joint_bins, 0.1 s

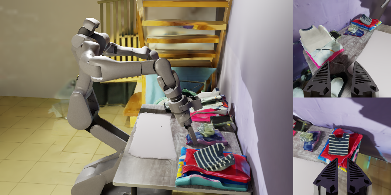R joints 8 -77 -73 -86 68 -70 26, 443 -433 208, 36 19 -91, 31 -95 -8, 36. L joints 111 66 -34 -112 -35 33 -46, 320 361 146, 52 -45 -73, -70 -71 -6, 99. Base. Camera 379 -1748 892, -11 93 -34, 99 12 0

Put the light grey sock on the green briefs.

128 128 128 128 128 128 128 80 129 130 128 139 133 118 118 209 128 128 128
